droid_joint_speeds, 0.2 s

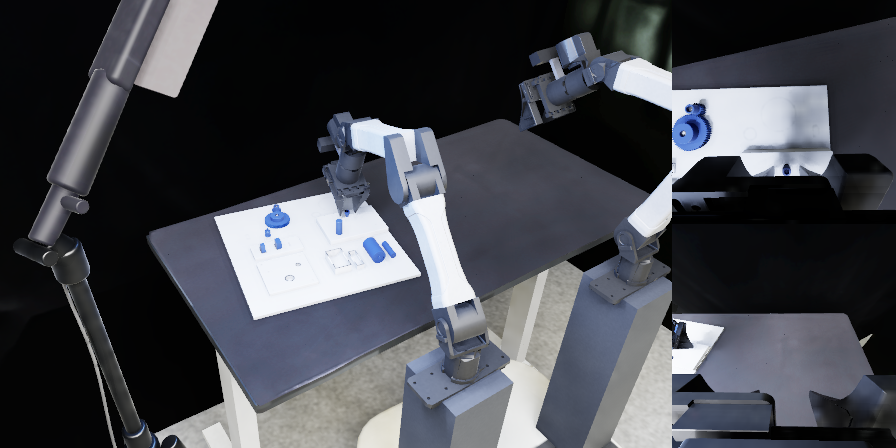R joints 0 72 73 -41 -1 -1, 339 -251 235, 77 0 -64, 1 -100 0, 74. L joints -9 135 118 -49 1 2, 509 166 39, 39 -8 -92, -19 -98 0, 37. Camera -520 848 886, 69 -43 -58, -53 -85 0

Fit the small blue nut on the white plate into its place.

[0.00, 0.00, 0.00, 0.00, 0.00, 0.00, 0.00, 0.00, 0.00, -0.04, 0.03, 0.00, 0.00, 0.54]
